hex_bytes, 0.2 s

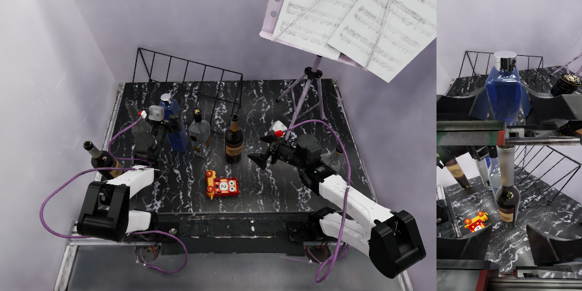R 123 762 441, -80 20 57, 58 1 82, 85. L -193 705 571, 22 -20 95, 97 -2 -23, 60. Camera 944, -2 86 51, 100 2 0

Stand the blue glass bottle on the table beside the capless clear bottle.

8008008008008008000027FE8068007FE808809C81
